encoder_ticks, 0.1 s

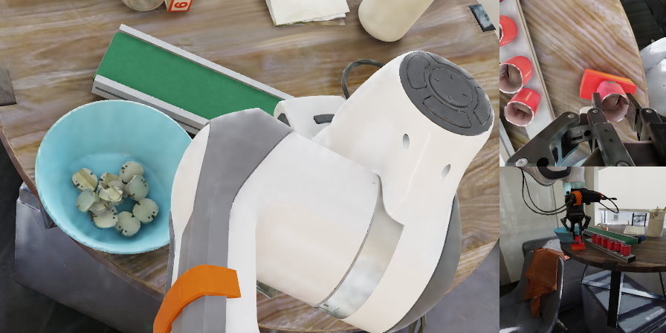R joints -3 1 -25 -114 1 115 -81, 496 -259 63, 0 -1 -100, -81 59 0, 28. Camera 298 0 711, 40 -34 -85, -14 -94 31
2010,2056,1769,754,2058,3358,1125,28

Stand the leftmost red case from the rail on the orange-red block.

2010,2056,1769,754,2058,3358,1125,5
